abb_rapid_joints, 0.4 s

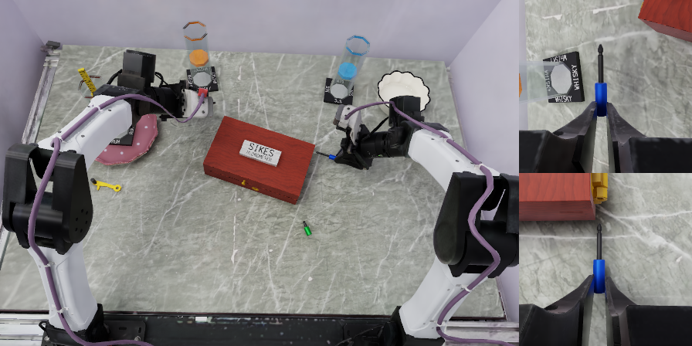R joints -1 116 76 -32 -45 -65, 416 -218 37, 24 70 -67, 94 -33 0, 10. L joints -9 123 91 -20 35 77, 526 148 80, 42 -65 -63, -86 -5 -51, 10. Camera 11 12 851, 40 -4 -92, 1 -100 5
T_ROB_R: MoveAbsJ [-1.2,115.6,75.6,-32.0,-44.8,-64.6], vmax, fine, tool0;
T_ROB_R: g_MoveTo 10.2;
T_ROB_L: MoveAbsJ [-9.1,122.6,91.2,-19.9,35.2,77.2], vmax, fine, tool0;
T_ROB_L: g_MoveTo 10.0;

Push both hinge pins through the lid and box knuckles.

T_ROB_R: MoveAbsJ [-0.8,115.5,77.2,-32.7,-47.0,-65.0], vmax, fine, tool0;
T_ROB_R: g_MoveTo 0.0;
T_ROB_L: MoveAbsJ [-9.7,135.4,107.9,-39.9,44.0,100.7], vmax, fine, tool0;
T_ROB_L: g_MoveTo 0.0;
